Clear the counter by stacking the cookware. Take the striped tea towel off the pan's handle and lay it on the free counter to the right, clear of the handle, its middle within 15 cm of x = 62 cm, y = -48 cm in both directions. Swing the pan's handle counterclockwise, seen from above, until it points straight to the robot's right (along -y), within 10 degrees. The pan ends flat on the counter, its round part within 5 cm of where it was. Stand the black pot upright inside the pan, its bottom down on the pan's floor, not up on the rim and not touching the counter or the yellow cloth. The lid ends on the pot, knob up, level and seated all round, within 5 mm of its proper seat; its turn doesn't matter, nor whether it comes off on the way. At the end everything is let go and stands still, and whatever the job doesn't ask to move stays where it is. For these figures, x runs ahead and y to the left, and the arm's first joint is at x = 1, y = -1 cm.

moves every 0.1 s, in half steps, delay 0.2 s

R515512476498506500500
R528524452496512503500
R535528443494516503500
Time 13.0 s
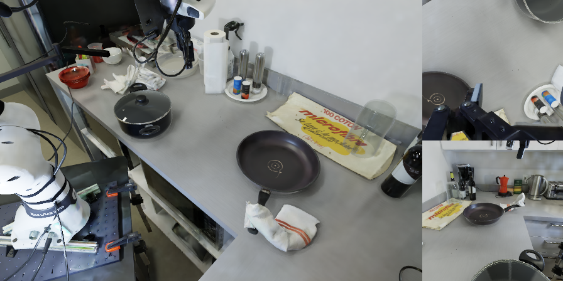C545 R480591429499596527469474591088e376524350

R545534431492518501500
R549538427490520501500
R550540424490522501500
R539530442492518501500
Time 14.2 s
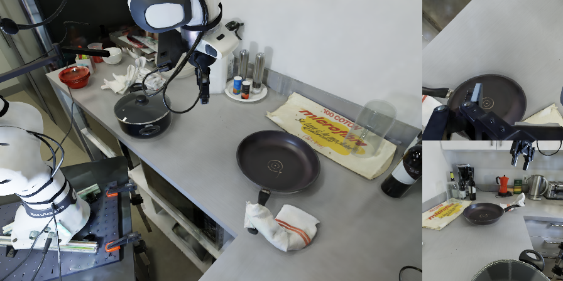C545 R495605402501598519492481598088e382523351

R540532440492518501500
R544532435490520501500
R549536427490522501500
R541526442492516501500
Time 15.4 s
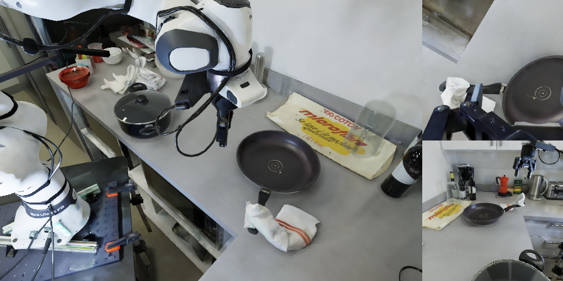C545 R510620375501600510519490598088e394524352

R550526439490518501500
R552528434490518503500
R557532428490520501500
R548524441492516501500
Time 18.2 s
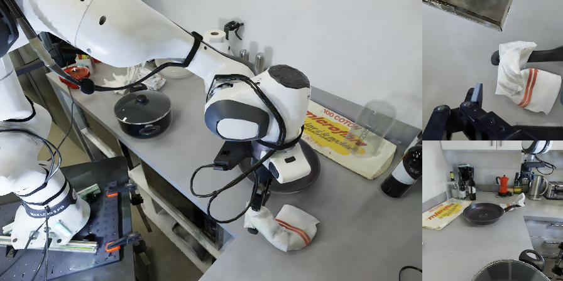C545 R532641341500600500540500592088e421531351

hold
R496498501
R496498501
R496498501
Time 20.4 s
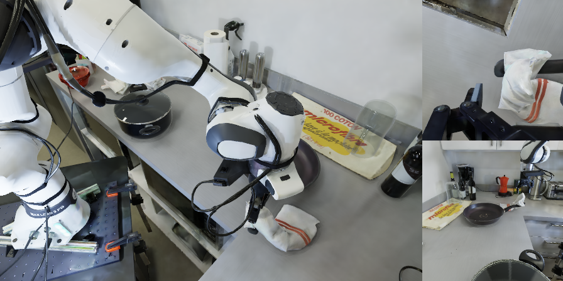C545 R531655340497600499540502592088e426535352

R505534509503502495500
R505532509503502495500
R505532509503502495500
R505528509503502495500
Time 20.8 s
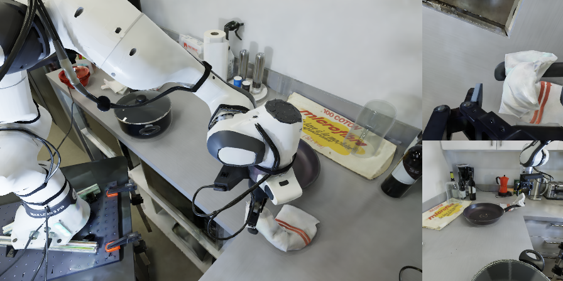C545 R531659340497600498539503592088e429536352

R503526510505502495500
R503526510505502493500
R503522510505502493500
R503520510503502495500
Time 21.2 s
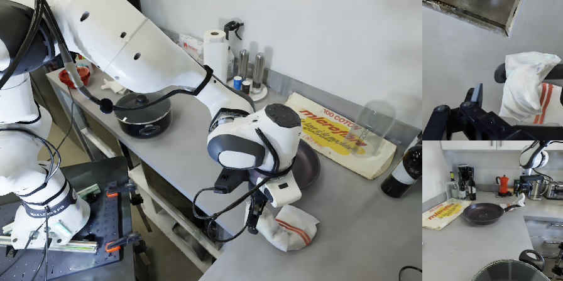C545 R531661340497600498539503592088e430537352

R503516510503502495500
R503514510503502495500
R505512509503502495500
R505512509503502495500
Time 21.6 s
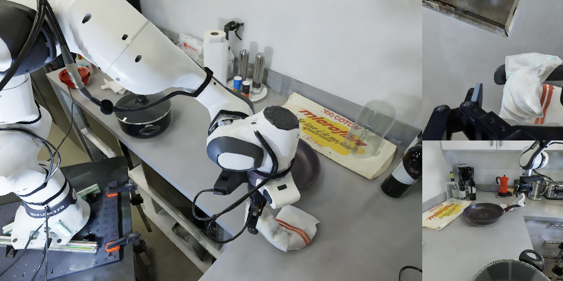C545 R531662340498600498540503592088e430537352

R503512508503502495460
R501508506504502497460
R498504502502500500460
R500500500502500500460
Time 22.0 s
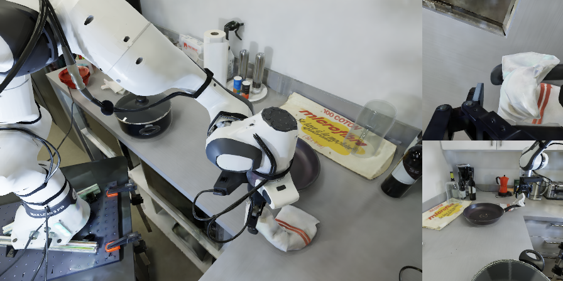C545 R532663341499600499540501591081e430537352

R500498500500500500460
R500498498500500500460
R500498498500500500460
R500498498500500500460
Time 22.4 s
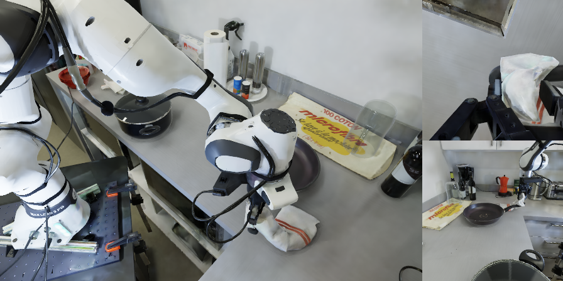C545 R532664341500600500541500591044e431537352

R500498498500500500464
R500498500500500500466
R500498500500500500468
R500498500500500500468
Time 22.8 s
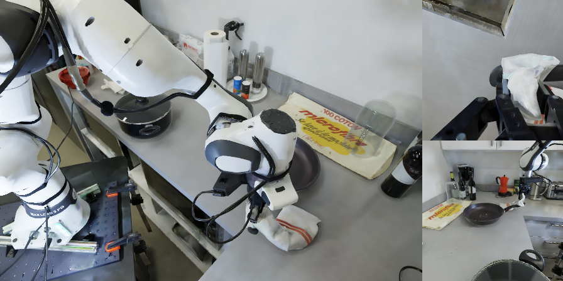C545 R532664341500600500541500591032e430537352

R500498500500500500468
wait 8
R500460500
R500424500
R503410475500514500490
R501412449500526502490
R502442423498542502490
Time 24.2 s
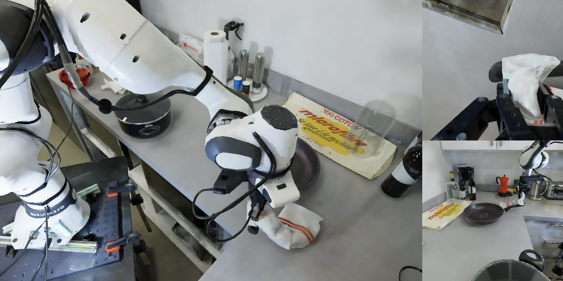C545 R533660341501600501541499591031e429536352

R504476409499550504490
R507500406499556504490
R512510410499558506490
R516516411499558506490
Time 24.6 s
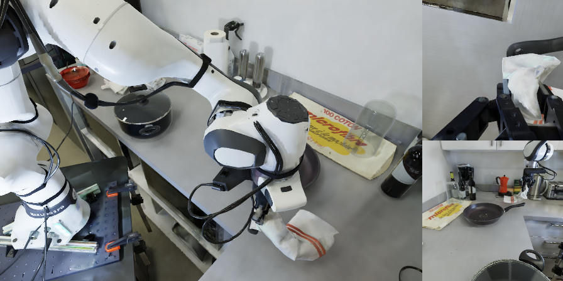C545 R533650330502600500556499583031e425534349

R522516410499558504490
R523528418501554504490
R522536428501548504490
R520540441501542506490
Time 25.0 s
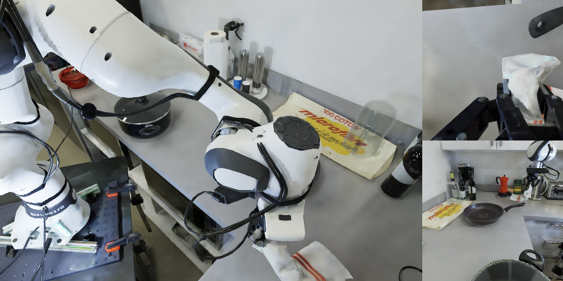C545 R534651316502600500576498565031e428536347

R519544459499532506490
R517542474499522504490
R514538484499516504490
R514532488498514502490
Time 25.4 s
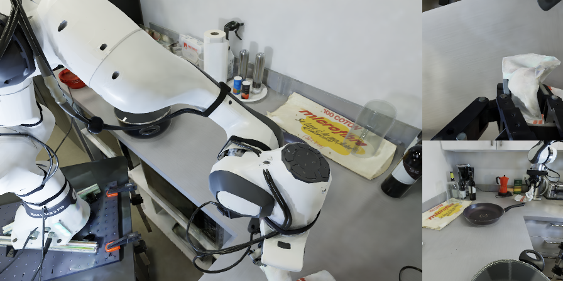C545 R535655308501600501586499551031e432539345

R514528488498512500490
R514526488496510501490
R513524488496508501490
R513524490496508501490
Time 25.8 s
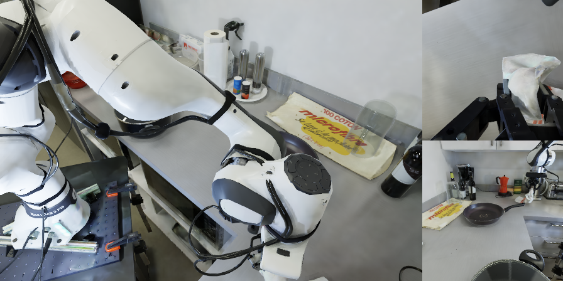C545 R535659307500600501588500548031e435541345

R513526492498508500490
R513520492498508500490
R513516492498506500490
R513512492498506500490
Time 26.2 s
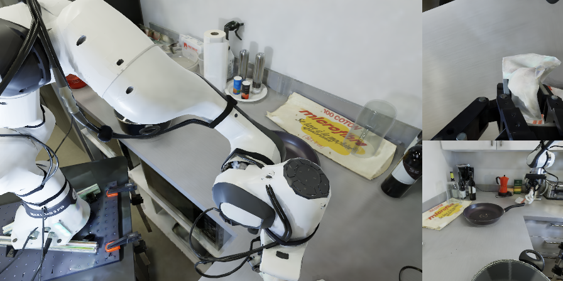C545 R535662307500600501588500548031e436541344

R513508492498506500490
R513508492498506500490
R511508492498506500490
R509508493498506500540
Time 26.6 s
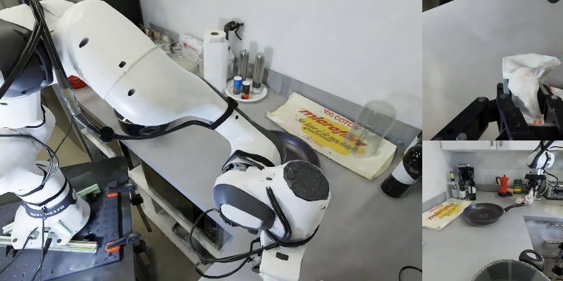C545 R535663307500600501588500547031e437542344

R507506495498504500540
R504504497498502500540
R502502502498500500540
R500500502498500500540
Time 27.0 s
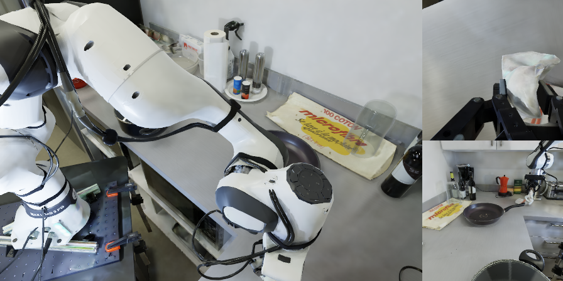C545 R537663305500600501589500545043e438543344

R499500504498500500532
R498498502500500500524
R496500501500500500515
R496500499500500500506
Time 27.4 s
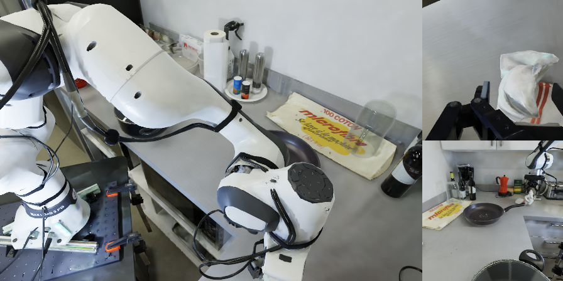C545 R537664306500600500589500545078e438543345

hold
hold
hold
hold
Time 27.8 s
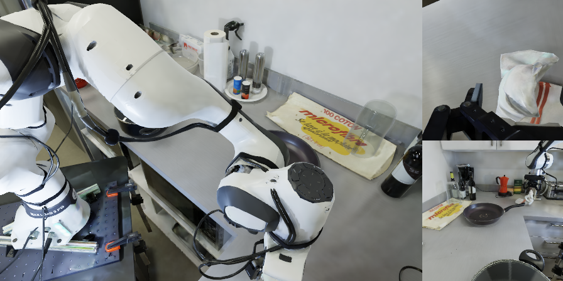C545 R537664305500600500589500545088e438543345

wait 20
R500462502
R500422502
R499384510500504500500
R496360515500508502500
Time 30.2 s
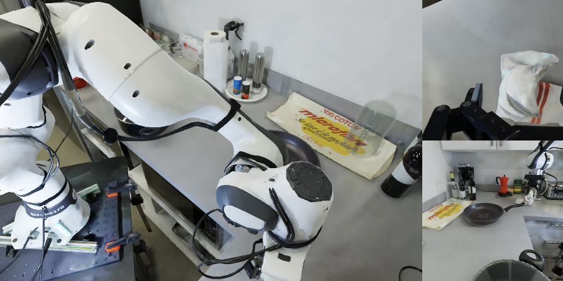C545 R537662306500600500589500545088e437542345

R496390541499522504500
R497432565499536504500
R498474559497534506500
R497504567497538506500
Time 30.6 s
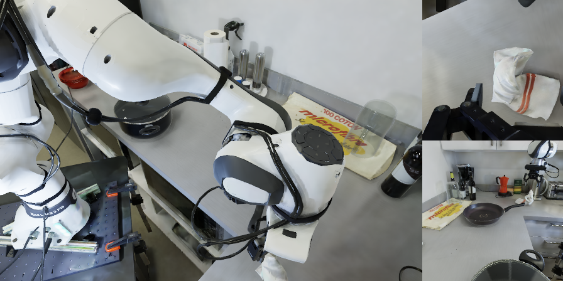C545 R538644310502600502591497540088e430537346

R495518569497542506500
R495516553497536506500
R498518557497538505500
R500520561496542503500
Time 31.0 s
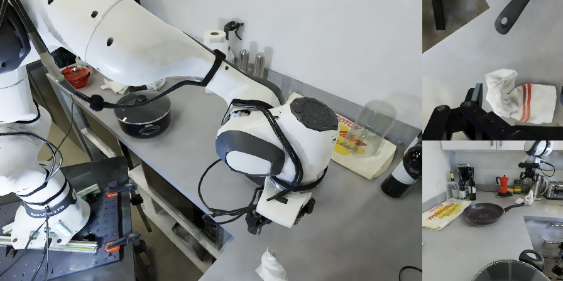C545 R538643323501600502597498524088e428535350

R499520553496538503500
R502526558496540503500
R505532564496542501500
R506532556496538501500
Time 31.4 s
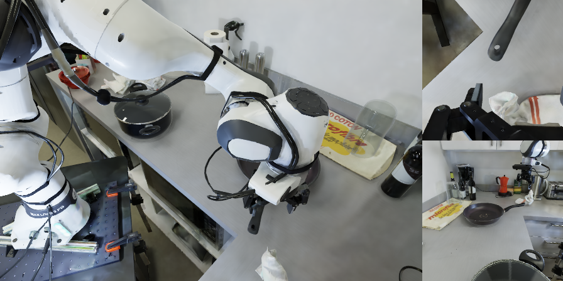C545 R538646333500600502600500506088e428535353

R506538562496540501500
R510540559496540501500
R512542557496538501500
R513534537496528501500
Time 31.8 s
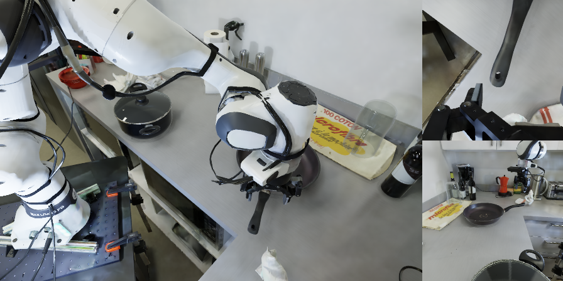C545 R537650344500600501599500488088e428536356

R512530531498526500500
R513526524498524500500
R513524522498522500500
R513522524500520500500
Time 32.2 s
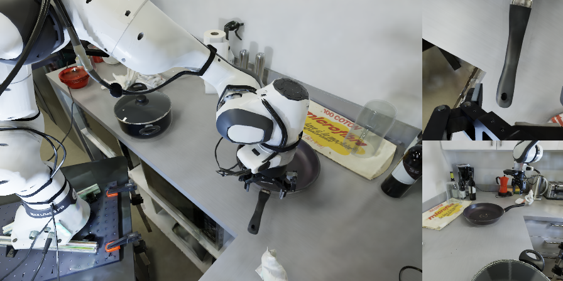C545 R537654352500600500597500475088e429537359

R513522522500518500500
R513522518500516500500
R512520516500516500500
R512520516500514500500
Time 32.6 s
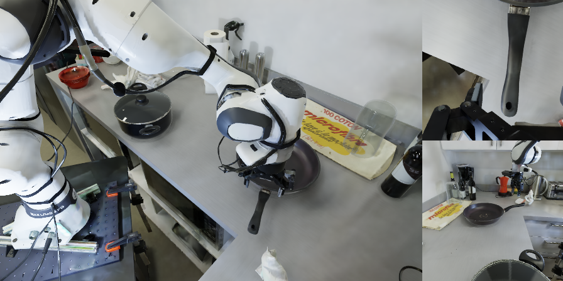C545 R537655355500600500595500467088e430537360

R515520518500514500500
R514518512500512500500
R513516508500510500500
R512512502500508500500
